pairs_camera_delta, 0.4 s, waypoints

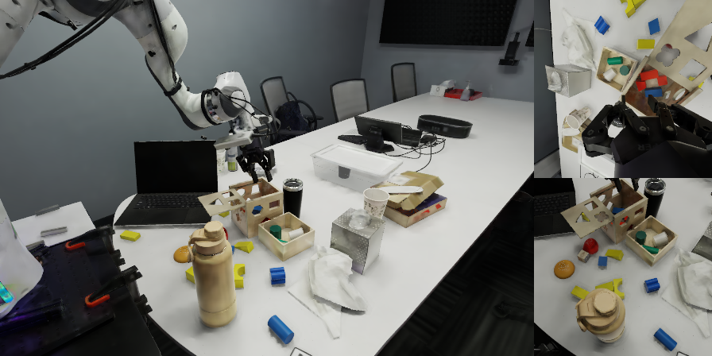R -15 4 987, 30 91 29, -81 9 57, 53. Camera 630, -1 -90 -44

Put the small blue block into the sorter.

position x=-36 y=+15 z=-45 rotation rx=+3.1 ry=+38.2 rz=+27.7
